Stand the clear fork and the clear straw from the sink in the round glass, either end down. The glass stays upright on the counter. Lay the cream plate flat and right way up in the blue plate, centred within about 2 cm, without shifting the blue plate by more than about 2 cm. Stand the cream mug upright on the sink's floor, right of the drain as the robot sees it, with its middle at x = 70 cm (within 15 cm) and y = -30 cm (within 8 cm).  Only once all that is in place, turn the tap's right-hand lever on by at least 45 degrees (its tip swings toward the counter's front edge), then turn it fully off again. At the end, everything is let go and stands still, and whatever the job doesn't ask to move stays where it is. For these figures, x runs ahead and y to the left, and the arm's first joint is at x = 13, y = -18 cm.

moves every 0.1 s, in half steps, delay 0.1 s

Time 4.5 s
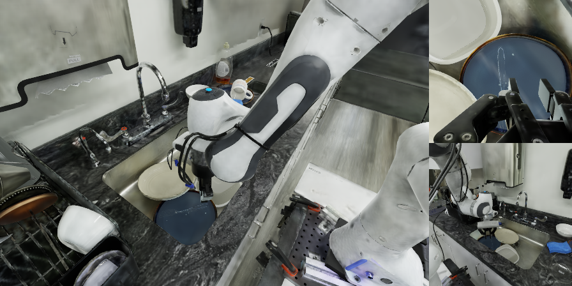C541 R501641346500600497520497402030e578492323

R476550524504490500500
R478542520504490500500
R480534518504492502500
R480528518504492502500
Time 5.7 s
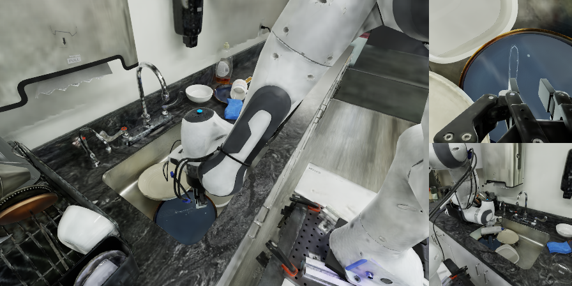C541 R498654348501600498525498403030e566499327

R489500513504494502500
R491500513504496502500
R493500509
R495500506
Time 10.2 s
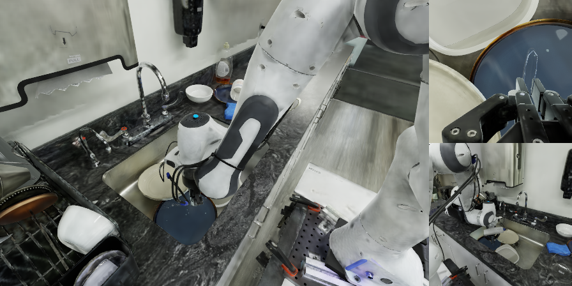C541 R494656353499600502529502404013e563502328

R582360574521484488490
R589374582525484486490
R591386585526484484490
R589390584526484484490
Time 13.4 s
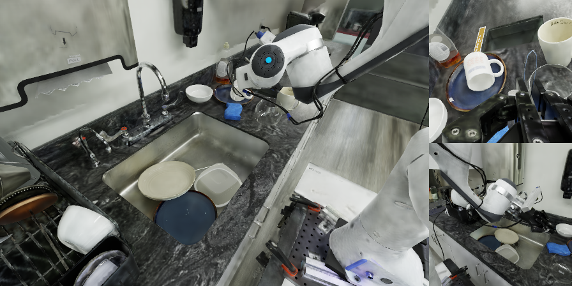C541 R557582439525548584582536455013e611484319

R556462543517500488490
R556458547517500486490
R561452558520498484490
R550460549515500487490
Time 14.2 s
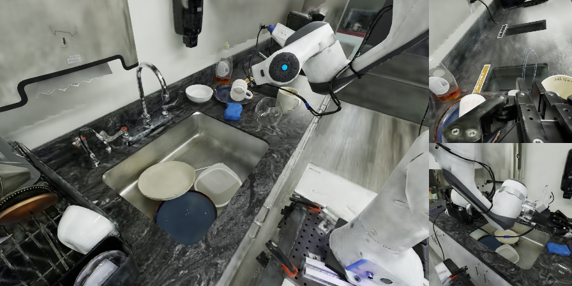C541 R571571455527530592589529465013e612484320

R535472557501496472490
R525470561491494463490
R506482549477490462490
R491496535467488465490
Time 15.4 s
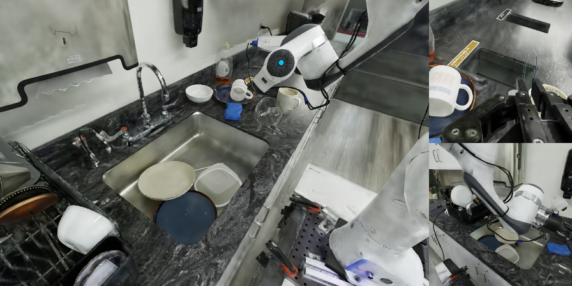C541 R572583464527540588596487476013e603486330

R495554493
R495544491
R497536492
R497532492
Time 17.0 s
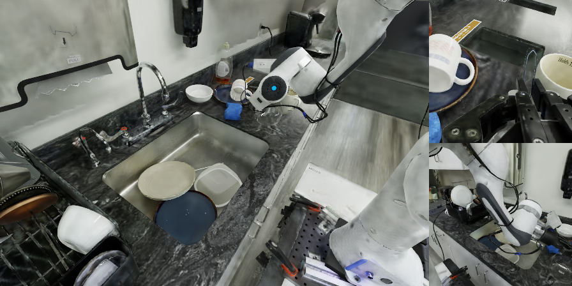C541 R572601462527542587596488476013e594490337

R500498496
R502500496
R504500496
R504500498
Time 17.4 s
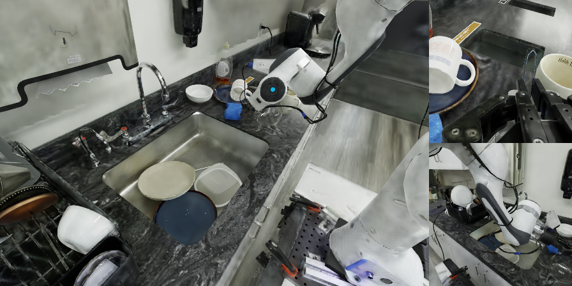C541 R571601462527541587596489476013e594490337

hold
hold
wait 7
R500498500500498500518
R500498500500498500518
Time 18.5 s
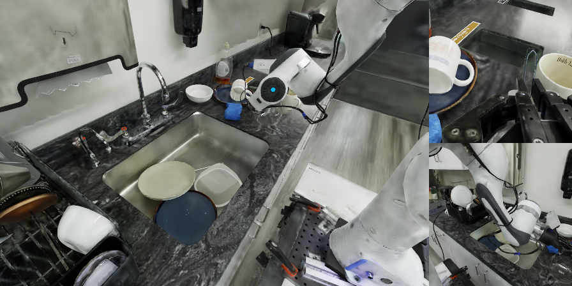C541 R572601462527541587596489475013e594490337

R500500498500500500518
R500502498498500500510
hold
hold
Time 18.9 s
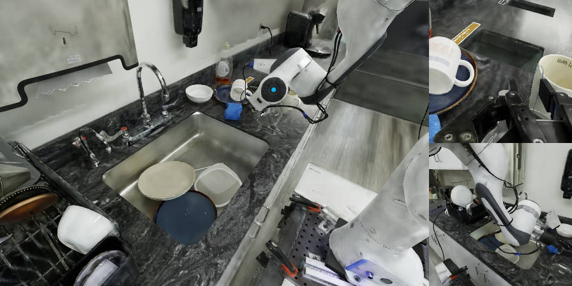C541 R572600462527541587596489476031e595489337

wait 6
R488478475498502504500
R479454450497502506500
R463462438490508517500
R456478436485512529500
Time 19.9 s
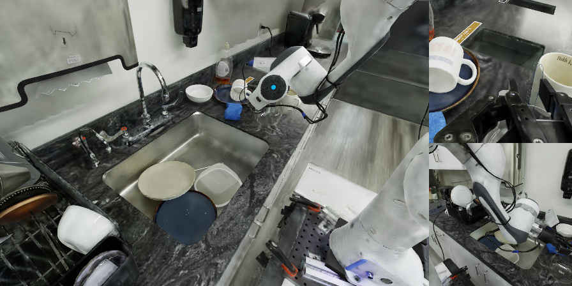C541 R570598459526543586596491475031e596488335

R453502443481516534500
R452522453478518538500
R451534461478522538500
R449538465478524538500
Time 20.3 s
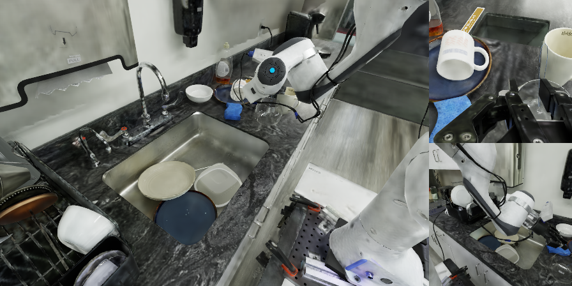C541 R562598451524555580594507467031e600486330

R445538469478524538500
R440538474479526536500
R440540476477528536500
R438544478477528534500
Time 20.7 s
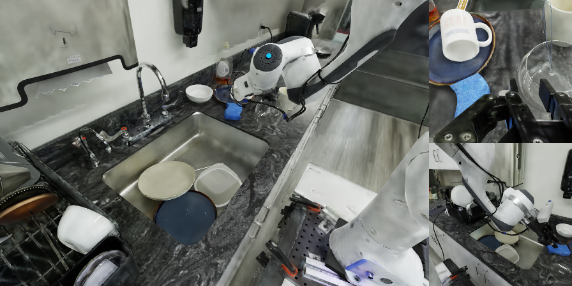C541 R555602444520569569586522454031e600486330

R438548478475530532500
R436552478475530530500
R436554478473532528500
R434554478474532526500
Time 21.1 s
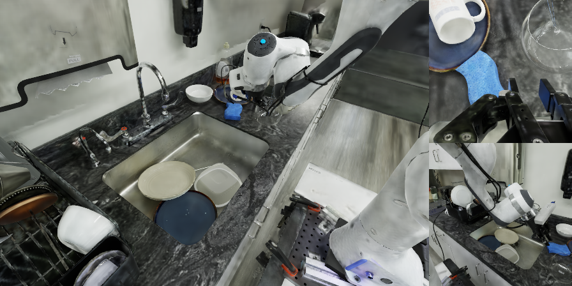C541 R547607439515581557572531438031e597487331

R434556476474532526500
R432556476474534524500
R432558474474534522500
R432558472472534522500
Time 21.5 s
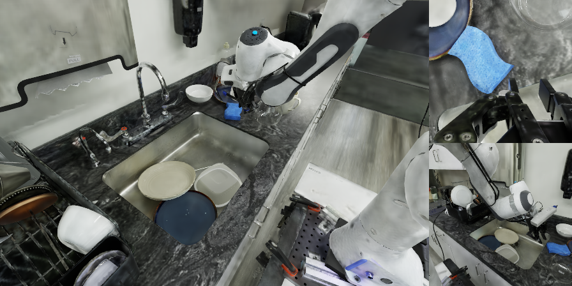C541 R538613433510590543554531422031e593489333

R432560472470536519500
R434562470470536517500
R438562470469538513500
R441564468467538511500
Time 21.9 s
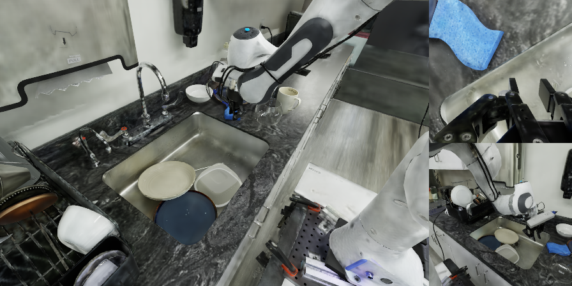C541 R527618428503596529534526410031e588491336

R439562468465538509500
R437562466463540509500
R437562466463540509500
R437562464461540506500
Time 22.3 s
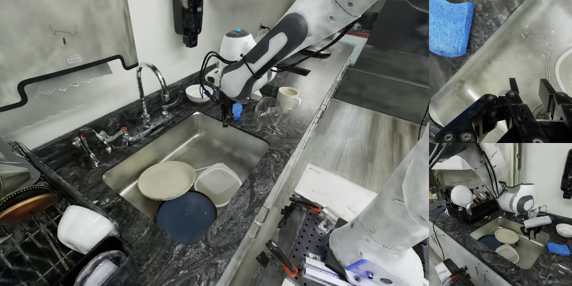C541 R519624423498599514514514402031e583494340

R437562464461542504500
R435562462459544504500
R433562462460544502500
R433562460458544500500
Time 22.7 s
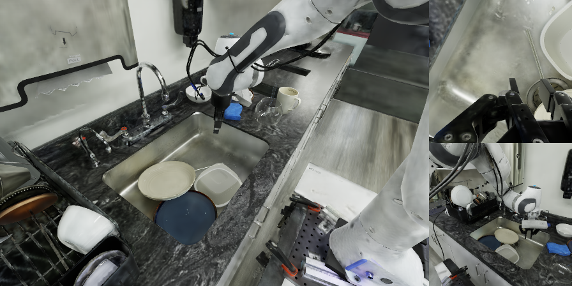C541 R510630418493600498494497400031e579499345

R433560460458544498500
R433560460456542498500
R433560460456542496500
R435558460454542496500
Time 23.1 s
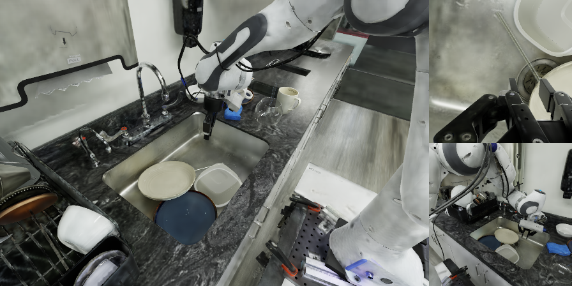C541 R502635413489598482473479406031e574505351

R435558460454542494500
R433558460453540492500
R434560458453540490500
R434562458453538490500
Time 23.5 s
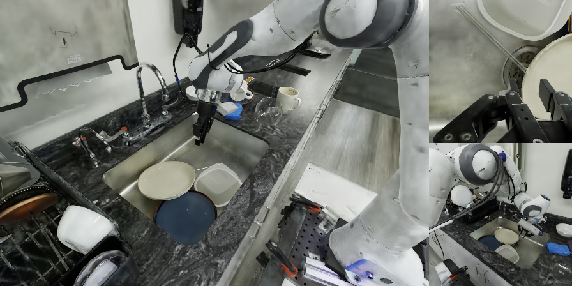C541 R494641409484593466455463419031e570512357

R449554465463528491500
R461556470471518491500
R470554473479512492500
R476552472481510492500
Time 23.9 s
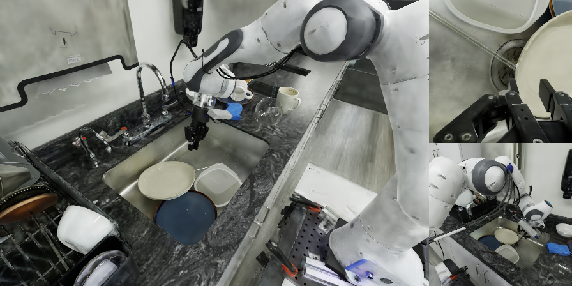C541 R488647406481588456445453431031e566520362

R480550472483508492500
R482544472482506494500
R484540472484506495500
R486538473484506495500
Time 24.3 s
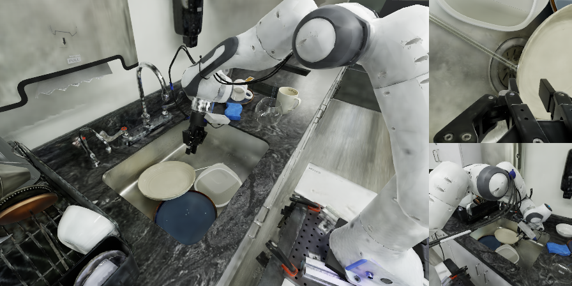C541 R486651405480586454442452434031e565524364

R488536473485506493500
R488536473485506493500
R488534473486504495500
R490528475486504495500
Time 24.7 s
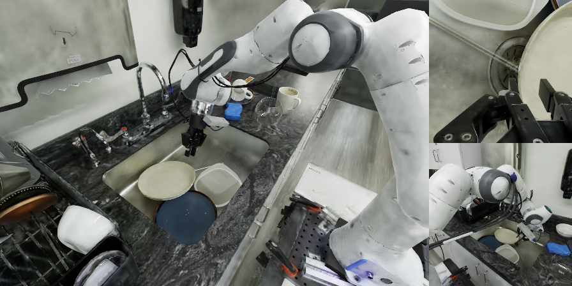C541 R485654404479586453441451436031e564526365

R492524475488502495500
R492520477488502495500
R494520475488502495500
R494520475488502495500
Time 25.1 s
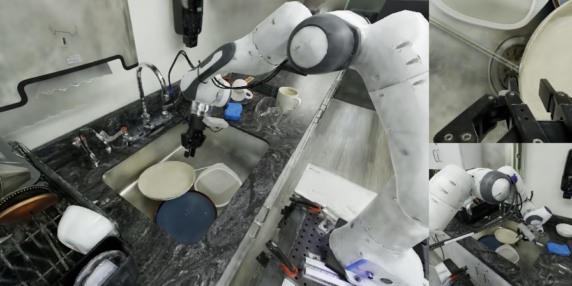C541 R485655404479585452441450437031e564527365

R496518480490502495500
R495514488494502495500
R496506496
hold
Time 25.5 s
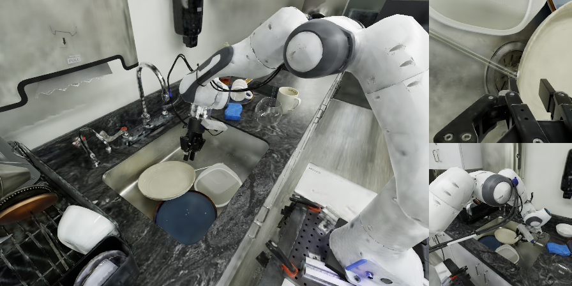C541 R484657401480583448439448440031e563530366

hold
hold
hold
R504500498
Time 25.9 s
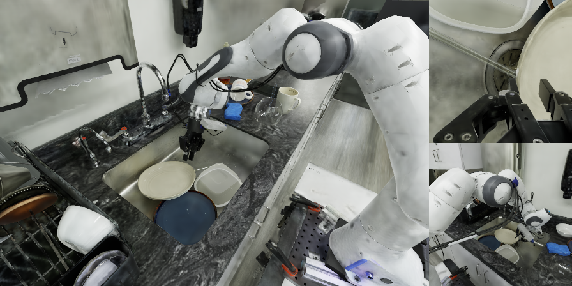C541 R483657402480583448439448440031e562530366

R504500498
R506500501
R506500501
R506500501
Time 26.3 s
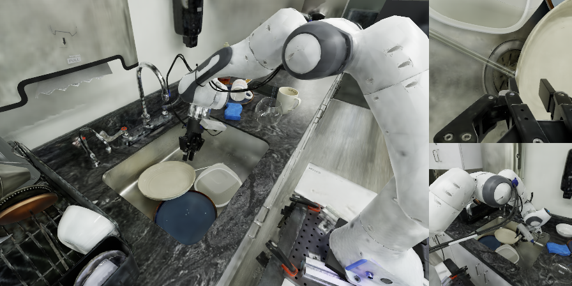C541 R483657401481583448439448440031e562530366

R504498498
hold
hold
hold
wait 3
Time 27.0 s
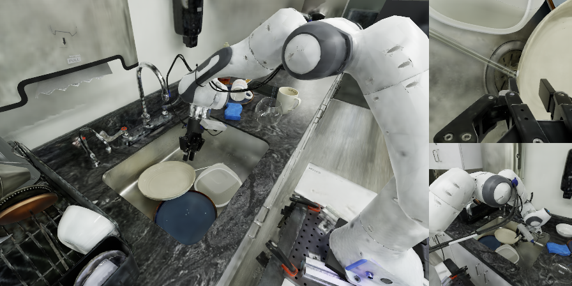C541 R484657401481583448439449440031e562530366

hold
hold
hold
hold
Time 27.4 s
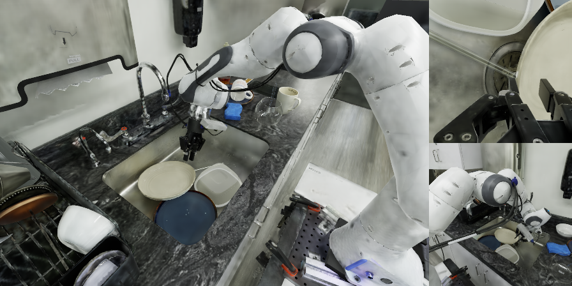C541 R484657401481583448439449440031e562530366

R496520498
R496534496
R495544493
R490544495
R488542495
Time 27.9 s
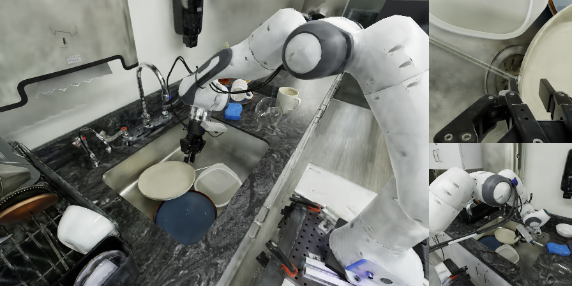C541 R485659400482584448438449440031e562530366

R486538497
R484534497
R484532497
R484526499
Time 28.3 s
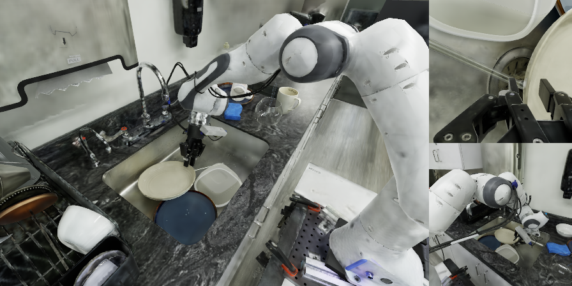C541 R485663398482584448437450440031e561532366

R484526499
R484528497
R484524499
R486522501
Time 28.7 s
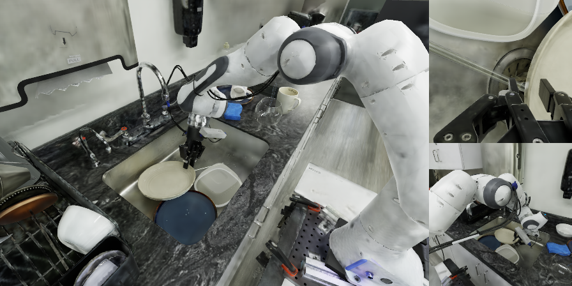C541 R484665397482584448437450440031e560533366

R486518503
R486516503499498506500
R486514503499498506500
R488512503499498506500
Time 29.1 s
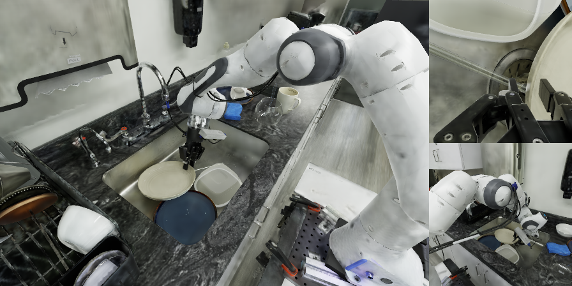C541 R484666397482584448437450440031e560534366

R489508505
R491504507
R495500508
R497498506
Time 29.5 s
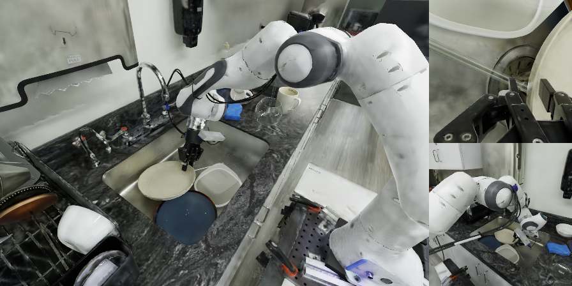C541 R483668397481584449439449440031e559535366

hold
hold
R502498496
R503498494
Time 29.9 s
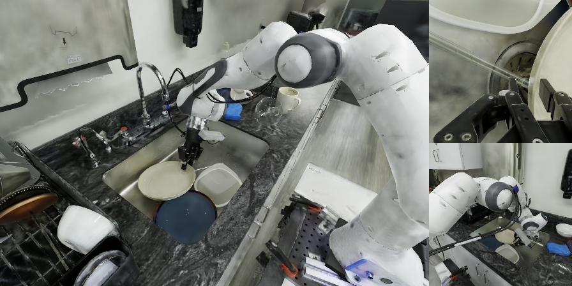C541 R482668398480583449439448440031e560536367

R503498494
R504498496
R504498496
R504500496
R504500496
R504500498
R504500498
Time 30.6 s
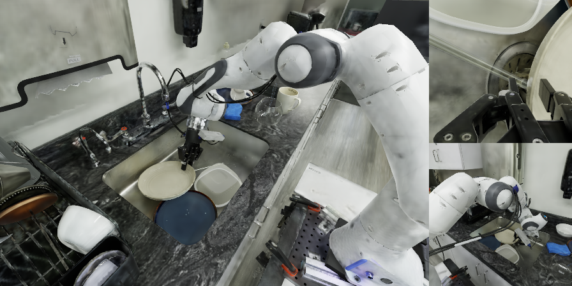C541 R482667398480583448439448440031e560536367

hold
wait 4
R504500500502500498470
R502498500502500498470
R502498502502500500472
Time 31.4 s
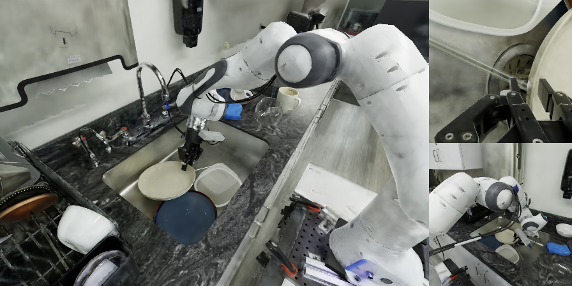C541 R482668397481583448439448440023e560536367

R502498502502500500482
R502498502502500500491
R502500500502500500493
R502500500500500498493
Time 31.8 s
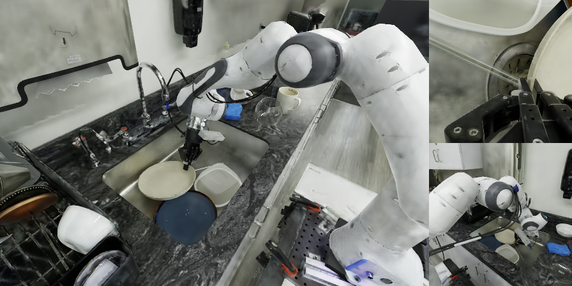C541 R482667397480583448439448440007e560535367

R502502500500500498493
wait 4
R502472498
R502444496
R507418463504496498494
R511400429506492499494
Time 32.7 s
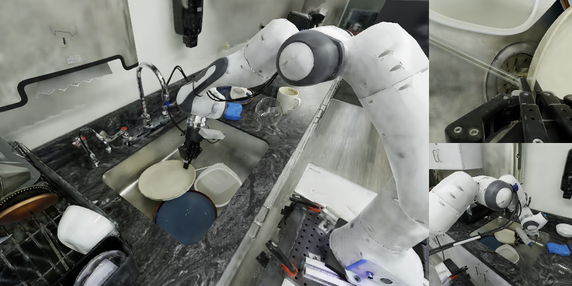C541 R482664398480583448439448440006e560533365

R513404405512480499495
R513414399518470502495
R513440425516474503495
R513462447515468507495
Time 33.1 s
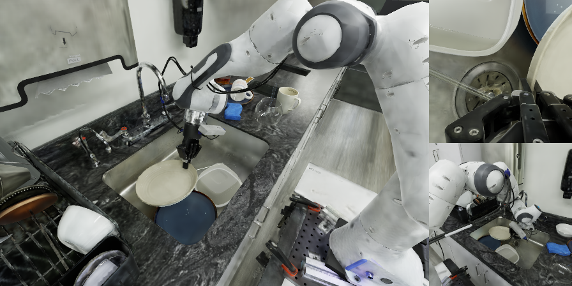C541 R483653386486586450445452432006e562521358

R513478465517462510495
R510490475517454512495
R504494474517450514495
R501502466515448513495
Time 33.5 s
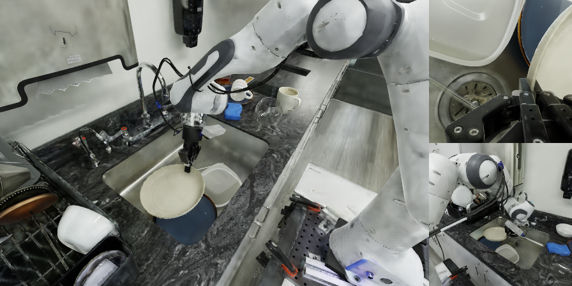C541 R486651380493589455460456420006e562515353

R500508458515448515495
R503518448511452515495
R505522446509458515495
R504522452507466515495
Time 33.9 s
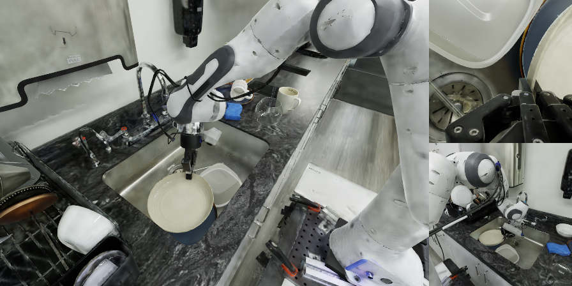C541 R488654373499591459483459410006e562514351

R501522468505476512495
R495520484503484510495
R490518495503490508495
R486514501503492506495
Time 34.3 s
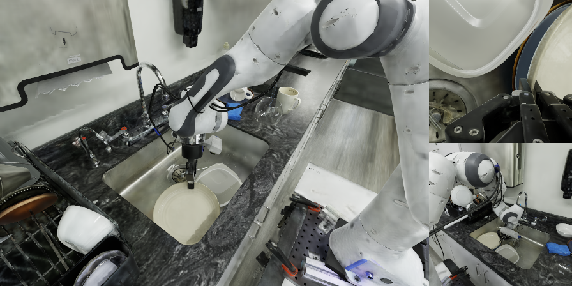C541 R490659368500592460494460409006e561514350

R482516500503494506495
R480518500501496506495
R480520500501496506495
R480522502501496506495
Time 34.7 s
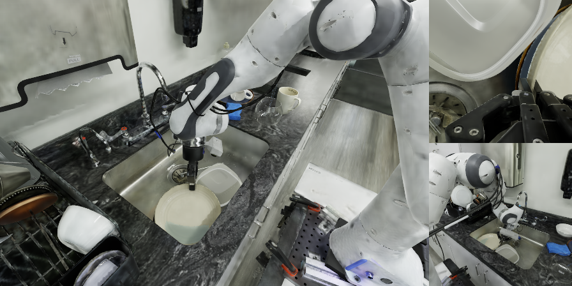C541 R491661368501592460495460408006e560515350

R480526502501496506495
R478526502501496506495
R478524500501496506495
R478522500501496506495
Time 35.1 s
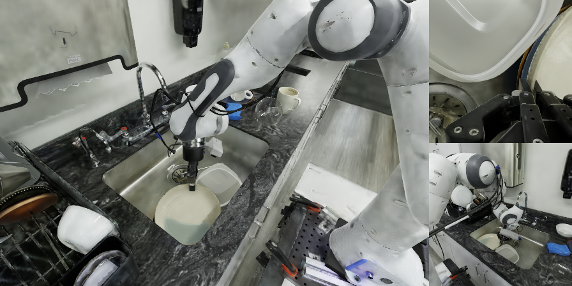C541 R491661368500592461495461408006e560515350

R478522500501496506495
R478522502501496506494
R480522502501496506495
R480522502501496506495
R478522502501496506494
R478522502501496506516
R480522502501496506516
R480520500502496504516
R480512500500498504507
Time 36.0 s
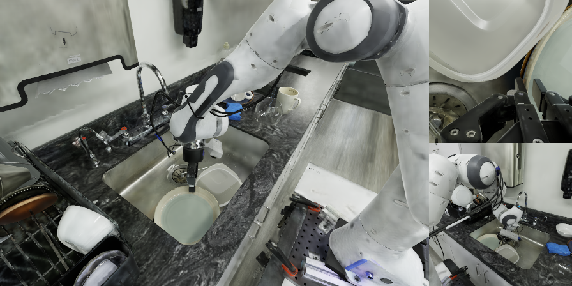C541 R491663367500592461496461408019e560516351

R482500504
R485492507
R493490507
R500492504
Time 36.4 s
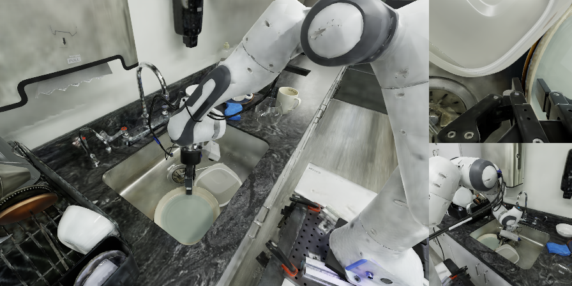C541 R488665367499592461498461408022e559518351

R506496501
R506498497
R507498495
R506462505
